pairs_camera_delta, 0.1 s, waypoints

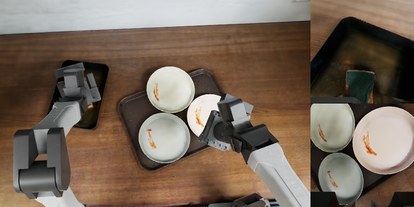R 154 119 812, -23 -1 97, 90 38 22, 28. L -268 -22 972, -21 -29 93, 95 -30 12, 74. Camera 926, 1 -36 -93

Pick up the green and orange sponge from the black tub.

R: position x=+1 y=+0 z=+0 rotation rx=+0.0 ry=-0.2 rz=-0.1 grip=-1 | L: position x=-1 y=+12 z=+16 rotation rx=-0.9 ry=+0.2 rz=+0.8
